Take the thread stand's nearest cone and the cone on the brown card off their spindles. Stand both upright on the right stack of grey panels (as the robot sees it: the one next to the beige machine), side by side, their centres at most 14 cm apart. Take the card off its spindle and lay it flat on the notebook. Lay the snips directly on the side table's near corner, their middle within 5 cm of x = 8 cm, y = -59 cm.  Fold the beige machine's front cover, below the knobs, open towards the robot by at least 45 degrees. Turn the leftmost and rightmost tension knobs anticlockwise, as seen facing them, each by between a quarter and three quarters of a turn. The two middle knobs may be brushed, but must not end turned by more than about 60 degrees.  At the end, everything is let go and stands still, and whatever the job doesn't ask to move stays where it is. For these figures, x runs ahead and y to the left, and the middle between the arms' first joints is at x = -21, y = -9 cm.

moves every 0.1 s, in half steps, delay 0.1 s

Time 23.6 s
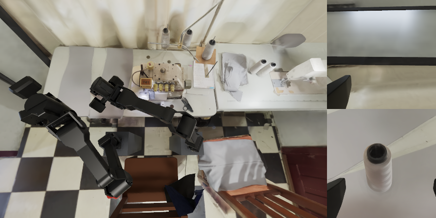C575 R433658314432562540552502586073 L386616299417511554501402521071

R551452485507500505500
R517486496
hold
hold
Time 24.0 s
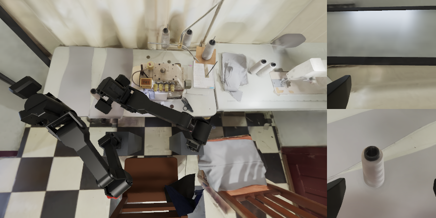C575 R439652312431559542551500586073 L386616299417511554501402521071

hold
hold
R506498507
R527486525499506502500
R555470546500510506500
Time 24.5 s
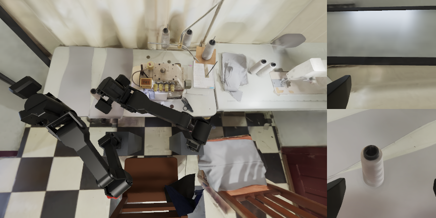C575 R441651314431559543553500585073 L386616299417511554501402521071

R586452567501516509500
R613444579503522510500
R640436583505526510500
R664432577507530511500
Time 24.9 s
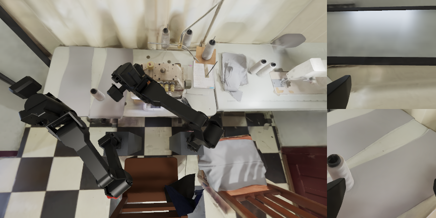C575 R462640330435554554565503576073 L386616299417511554501402521071

R681430564508534512500
R692434547510536512500
R696438525513536511500
R694444500514536509500
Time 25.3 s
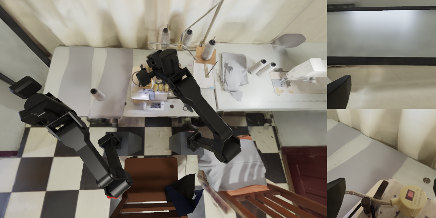C575 R500626340446544572581505558073 L386616299417511554501402521071

R683454479514538508500
R669462461517536506500
R648472449516534504500
R626476438516532502500
